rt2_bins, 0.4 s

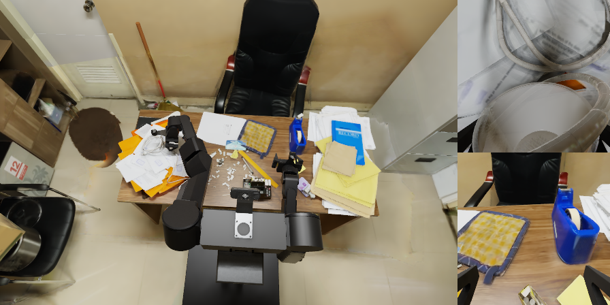R 445 -229 167, 93 0 -36, -1 -100 -3, 99. L 514 393 104, -12 25 -96, 98 18 -8, 88. Camera -159 48 1349, 46 1 -89, 6 -100 2

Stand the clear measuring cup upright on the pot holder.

0 128 128 128 128 128 128 2 127 130 129 128 128 128 30
